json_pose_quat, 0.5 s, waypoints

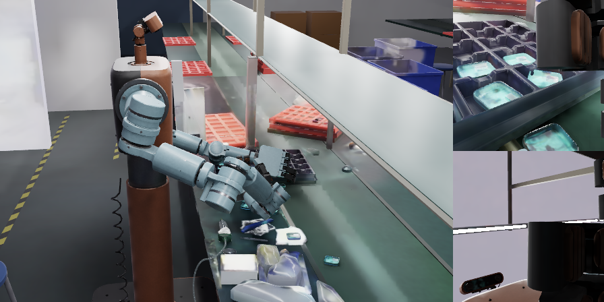R 357 -104 203, 2 21 98, 46 -87 18, 57, tips -73 -68 112, -85 -134 118, -64 -151 116, -14 -82 62, 5 -92 54. L 509 73 52, 18 78 -61, 98 -12 14, 57, tips -73 73 109, -83 141 115, -59 151 113, -12 83 61, 8 92 54. Camera 40 -1768 853, 13 93 -34, 99 -14 0
{"right": {"position": [0.357, -0.104, 0.203], "rotation": [0.233, -0.036, -0.100, -0.967], "gripper": 0.057, "thumb": [-0.073, -0.068, 0.112], "index": [-0.085, -0.134, 0.118], "middle": [-0.064, -0.151, 0.116], "ring": [-0.014, -0.082, 0.062], "little": [0.005, -0.092, 0.054]}, "left": {"position": [0.509, 0.073, 0.052], "rotation": [0.244, -0.649, -0.618, -0.371], "gripper": 0.057, "thumb": [-0.073, 0.073, 0.109], "index": [-0.083, 0.141, 0.115], "middle": [-0.059, 0.151, 0.113], "ring": [-0.012, 0.083, 0.061], "little": [0.008, 0.092, 0.054]}}

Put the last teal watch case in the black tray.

{"right": {"position": [0.357, -0.104, 0.204], "rotation": [0.232, -0.036, -0.101, -0.967], "gripper": 0.060, "thumb": [-0.073, -0.069, 0.112], "index": [-0.084, -0.133, 0.118], "middle": [-0.064, -0.150, 0.116], "ring": [-0.014, -0.081, 0.062]}, "left": {"position": [0.512, 0.060, 0.044], "rotation": [0.262, -0.659, -0.592, -0.384], "gripper": 0.060, "thumb": [-0.072, 0.073, 0.108]}}
